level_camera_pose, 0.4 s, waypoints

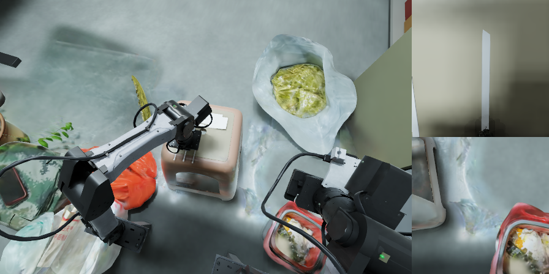R 250 490 74, 19 88 43, 93 -3 -35, 93. L -68 703 253, 0 100 6, 98 1 -20, 1. Camera 1199, 0 93 38, 100 0 0
R563623269519588543593497465093 L483676313500600506598501480001

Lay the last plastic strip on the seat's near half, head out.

R563622268515588545595499469094 L483676313501600506598500479000
